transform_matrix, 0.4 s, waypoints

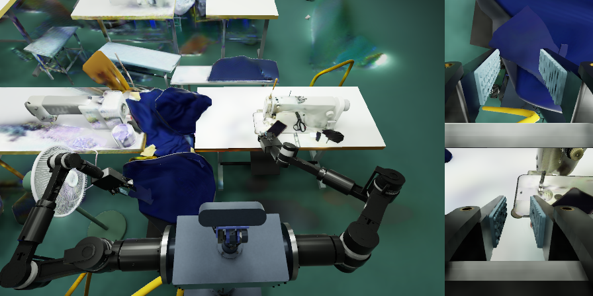R 692 -248 119, 86 7 -51, 8 -100 0, 25. L 345 459 124, 5 -31 -95, 29 -90 31, 41. Camera -136 38 1234, 55 -3 -84, -3 -100 2
right matrix: 0.504 0.077 0.860 0.692 0.038 -0.997 0.067 -0.248 0.863 -0.002 -0.506 0.119; gripper: 0.025
left matrix: 0.955 0.293 0.053 0.345 0.295 -0.905 -0.307 0.459 -0.042 0.308 -0.950 0.124; gripper: 0.041

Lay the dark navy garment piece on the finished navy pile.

right matrix: 0.505 0.076 0.860 0.692 0.037 -0.997 0.067 -0.248 0.862 -0.002 -0.506 0.119; gripper: 0.027
left matrix: 0.935 0.346 0.073 0.341 0.352 -0.885 -0.304 0.489 -0.040 0.310 -0.950 0.142; gripper: 0.042
